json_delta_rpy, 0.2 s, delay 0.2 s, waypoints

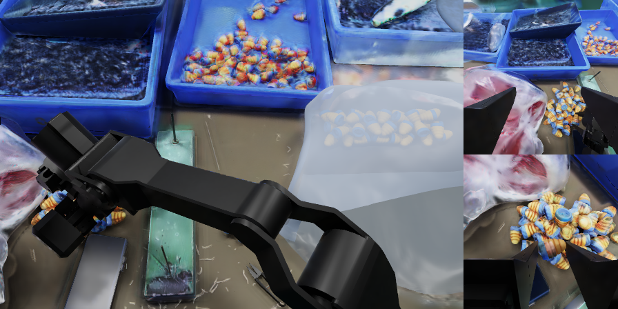R 327 193 70, 32 48 -82, 84 -55 0, 32. L 352 301 290, 77 -2 -64, -4 -100 -1, 86. Camera -7 -40 632, 61 0 -79, -1 -100 0

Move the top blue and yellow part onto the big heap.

{"right": {"position": {"x": 2.9, "y": 5.0, "z": -10.1}, "rotation": {"roll": 0.1, "pitch": 0.0, "yaw": 0.0}, "grip": 0.29}, "left": {"position": {"x": -0.3, "y": 0.7, "z": 0.2}, "rotation": {"roll": 0.1, "pitch": 0.0, "yaw": 0.1}}}
